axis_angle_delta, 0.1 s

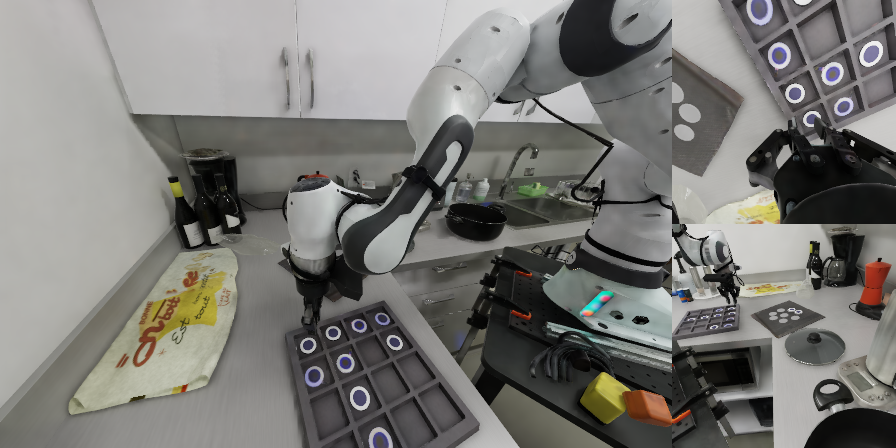R 521 401 58, -2 2 -100, -47 88 2, 37. Camera 299 654 498, 49 -74 -46, -83 -56 2

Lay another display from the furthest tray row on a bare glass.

position: -4.2 5.1 1.0; rotation: -0.14 -0.11 -0.98 8.4; gripper: 3.6
